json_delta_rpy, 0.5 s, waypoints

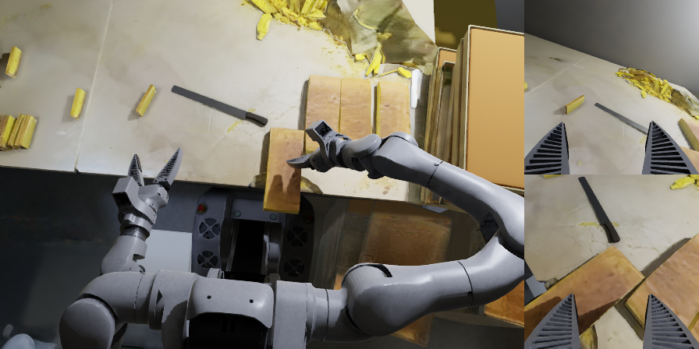R 451 -138 92, 33 38 -87, 76 -65 0, 105. L 362 258 192, 93 1 -37, 12 -95 30, 119. Camera 8 -38 1242, 30 1 -95, 9 -100 1

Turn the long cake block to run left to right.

{"right": {"position": {"x": -58.7, "y": -33.9, "z": -14.0}, "rotation": {"roll": -0.2, "pitch": -0.1, "yaw": 31.3}, "grip": 0.88}}
